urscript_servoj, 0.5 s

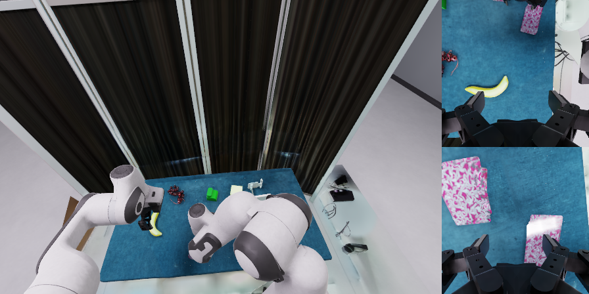R joints 13 11 29 -150 -11 159 108, 306 44 55, -3 0 -100, -98 21 3, 72. L joints -1 -40 0 -153 0 112 45, 330 246 312, -1 -1 -100, -100 2 1, 85. Camera -46 -65 1108, 70 -1 -71, -4 -100 -4
servoj([0.2206, 0.1955, 0.4979, -2.6258, -0.1893, 2.7738, 1.8800]) # right
rq_move(39) # right
servoj([-0.0135, -0.6969, 0.0052, -2.6737, 0.0010, 1.9616, 0.7917]) # left
rq_move(0) # left

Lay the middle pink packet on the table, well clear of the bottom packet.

servoj([0.3083, 0.2104, 0.4980, -2.6197, -0.2047, 2.7840, 2.0403]) # right
rq_move(38) # right
